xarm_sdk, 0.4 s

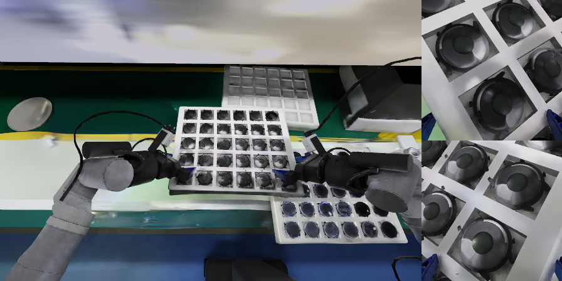R 363 -65 130, 44 50 -75, 50 -83 -25, 103. L 372 291 129, 41 -52 -75, -55 -80 25, 103. Camera 152 199 740, 44 -1 -90, 0 -100 1
right.set_servo_cartesian([362.9, -65.3, 129.7, -161.2, -37.8, 19.6])
right.set_gripper_position(850)
left.set_servo_cartesian([371.8, 290.7, 129.2, 161.2, -37.8, -22.5])
left.set_gripper_position(850)

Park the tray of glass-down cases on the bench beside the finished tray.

right.set_servo_cartesian([312.7, -2.5, 143.5, -160.1, -35.2, 22.7])
right.set_gripper_position(849)
left.set_servo_cartesian([323.3, 314.2, 136.8, 161.2, -34.9, -24.6])
